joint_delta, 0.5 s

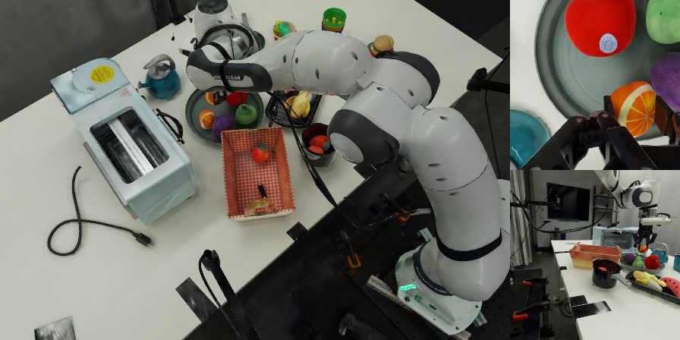R joints 12 43 -8 -79 9 127 -69, 751 93 111, 8 5 -100, -94 33 -6, 42. Camera 113 469 1059, 35 -29 -89, -65 -76 -1

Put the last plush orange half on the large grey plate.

R486563497598493455493461
